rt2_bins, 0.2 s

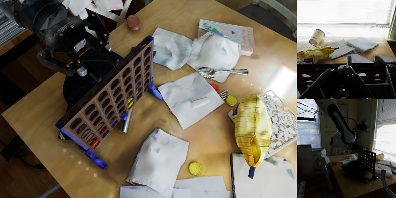R 646 186 262, 97 1 -26, 1 -100 0, 43. Camera 838 71 548, -28 36 -89, 78 62 1

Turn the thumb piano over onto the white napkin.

0 118 136 136 146 133 114 130
